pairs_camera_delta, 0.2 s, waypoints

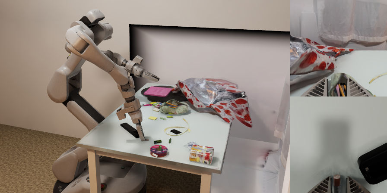R -14 234 1770, 28 90 34, -2 -35 94, 21. L 81 -119 2173, 88 45 -18, -35 31 -88, 26. Camera 845, 0 -94 -34

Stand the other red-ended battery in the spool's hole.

R: position x=-1 y=+2 z=-2 rotation rx=-0.3 ry=+0.1 rz=+0.3 grip=+2 | L: grip=+1
